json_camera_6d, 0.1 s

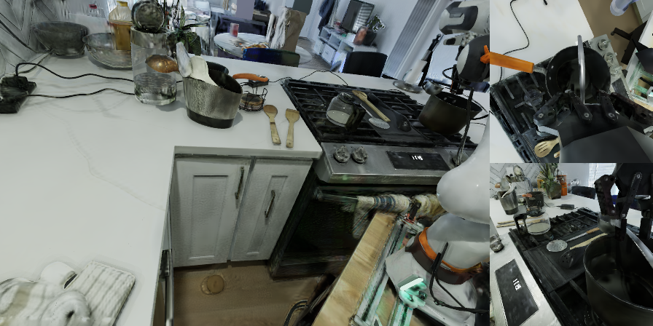R 872 -299 977, 11 85 52, -30 52 -80, 40. Camera 447, 16 -76 -63
{"arm": {"position": [0.872, -0.299, 0.977], "rotation": [0.946, 0.067, -0.318, -0.304, 0.524, -0.795], "gripper": 0.040}}

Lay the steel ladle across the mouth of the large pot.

{"arm": {"position": [0.869, -0.327, 0.948], "rotation": [0.946, 0.066, -0.317, -0.304, 0.523, -0.796], "gripper": 0.047}}
